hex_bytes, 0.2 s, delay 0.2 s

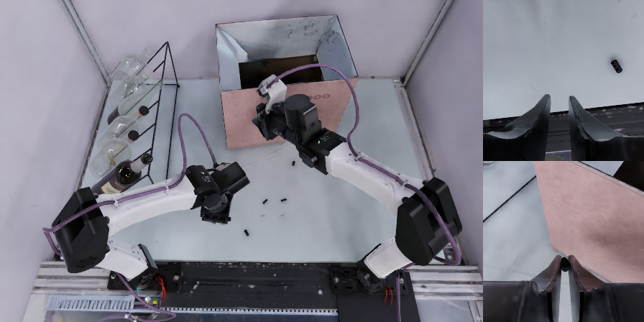R 22 713 555, -62 30 72, 76 1 65, 8. L -87 875 331, 6 97 25, 98 -2 -18, 19. Camera 954, -2 86 51, 100 3 0

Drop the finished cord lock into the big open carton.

90987A7D67F57BC809F6180786182780B7A6767C3E
